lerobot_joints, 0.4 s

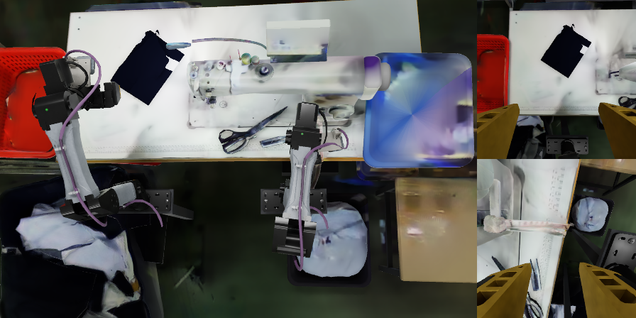R joints -8 56 44 -70 10 72, 150 -299 426, 10 -19 -98, -98 -18 -7, 56. L joints 13 76 97 -82 5 10, 274 294 625, 48 1 -88, 2 -100 -1, 93. Camera -122 -200 1679, 19 9 -98, 1 -100 -9
{"right_j1.pos": -7.9, "right_j2.pos": 56.2, "right_j3.pos": 43.9, "right_j4.pos": -70.5, "right_j5.pos": 10.0, "right_j6.pos": 71.6, "right_grip.pos": 60, "left_j1.pos": 12.6, "left_j2.pos": 76.0, "left_j3.pos": 96.8, "left_j4.pos": -82.4, "left_j5.pos": 5.4, "left_j6.pos": 10.4, "left_grip.pos": 100}

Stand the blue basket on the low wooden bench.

{"right_j1.pos": -39.1, "right_j2.pos": 53.4, "right_j3.pos": 47.6, "right_j4.pos": -69.5, "right_j5.pos": -2.7, "right_j6.pos": 41.0, "right_grip.pos": 60, "left_j1.pos": 12.6, "left_j2.pos": 76.0, "left_j3.pos": 96.8, "left_j4.pos": -82.4, "left_j5.pos": 5.4, "left_j6.pos": 10.4, "left_grip.pos": 100}
